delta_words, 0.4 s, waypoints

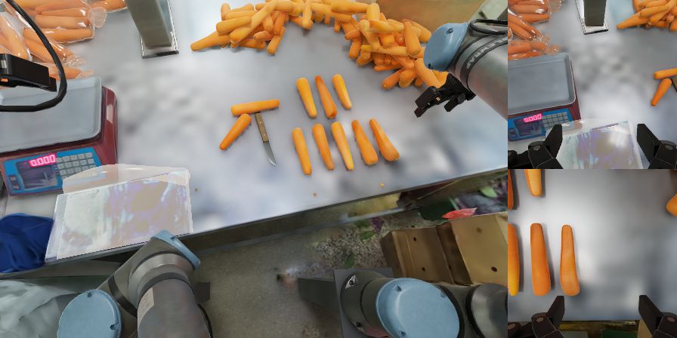R 506 585 425, 1 100 -3, 98 0 20, 88. L -372 321 284, -2 88 47, 100 1 3, 87. Camera 752, 0 92 39, 100 0 0

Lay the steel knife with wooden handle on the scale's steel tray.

R right 42 up 51 away 9 tipaway 1 tipleft 1 open 1 L open 1
